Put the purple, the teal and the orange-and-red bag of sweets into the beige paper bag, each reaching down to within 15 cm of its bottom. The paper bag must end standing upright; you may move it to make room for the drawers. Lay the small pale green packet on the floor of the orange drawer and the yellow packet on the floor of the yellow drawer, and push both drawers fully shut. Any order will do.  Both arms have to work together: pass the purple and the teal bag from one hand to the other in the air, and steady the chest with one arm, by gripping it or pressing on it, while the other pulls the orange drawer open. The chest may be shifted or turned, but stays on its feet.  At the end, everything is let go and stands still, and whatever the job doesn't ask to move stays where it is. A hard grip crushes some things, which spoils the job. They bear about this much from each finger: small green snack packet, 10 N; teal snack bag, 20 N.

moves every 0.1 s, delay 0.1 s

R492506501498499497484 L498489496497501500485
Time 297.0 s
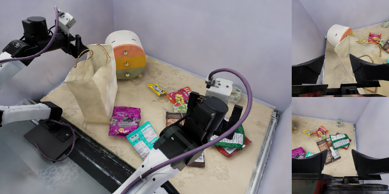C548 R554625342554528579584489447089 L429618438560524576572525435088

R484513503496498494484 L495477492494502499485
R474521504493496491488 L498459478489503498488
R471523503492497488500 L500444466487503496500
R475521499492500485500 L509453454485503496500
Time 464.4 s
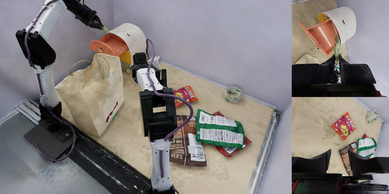C548 R519675415558561554581450470060 L437628490534576555560437550011

R530544485475497444495 L512545498480495495500
R525533488480498452495 L517537500489499496500
R521523490484499460495 L518532502493501497500
R514510495490500472495 L520525504497502497500
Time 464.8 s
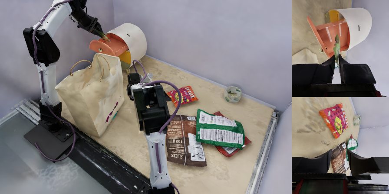C548 R526688411577542548553416488054 L437641491532584544555446563011

R508502497494501481500 L520521507498503497500
R504501496496502488500 L521526506497503497500
R502504494495502491500 L520528506497503498500
R501508493494502492500 L517524502496503498500
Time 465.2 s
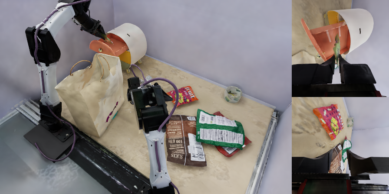C548 R528686413581534549544411488051 L439645495533582546554444563011

R501509492494502493500 L515517498497503499500
R501510493494502494500 L513511496497503499500
R501509494495501496500 L512509494497503499500
R501505496497501497500 L511509492496503499532
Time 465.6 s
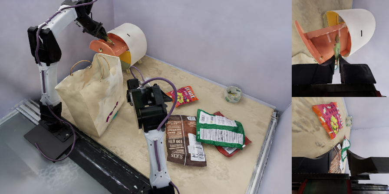C548 R528689412583531546539408491051 L440647496534582546554443562011

R501501497 L510510492496503499532
R501500498 L509509492496503499525
L506508494496502499500
L502508494496502500500
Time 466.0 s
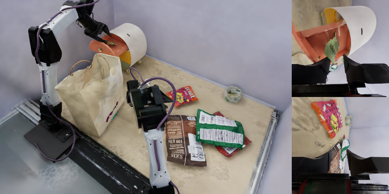C548 R528688411584530545538408491051 L443648496536582546554442561042

L500507495496501501500
L499507495497501501500
L498506496497500501500
L498506496497500502500
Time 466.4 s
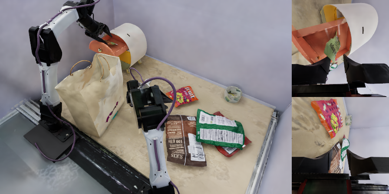C548 R528689411584530545537408492051 L443648495537582544554443562042

L493493492
L490482488
L486468484
L484456484503500500500
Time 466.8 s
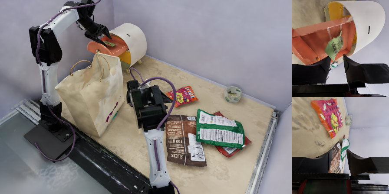C548 R528689411584530545537408492051 L442649491535585539555448565042

L480444480506502500500
L475437477508502500500
L470443471516510502500
L468452467523517505500
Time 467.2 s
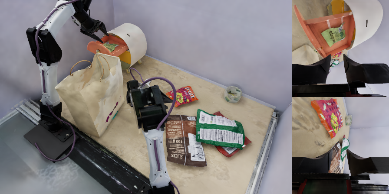C548 R528689411584530545537408492051 L438639486535586538557448564042

L469467463531525508500
L474472470539531508500
L478480480547536509500
L480485489551539510500
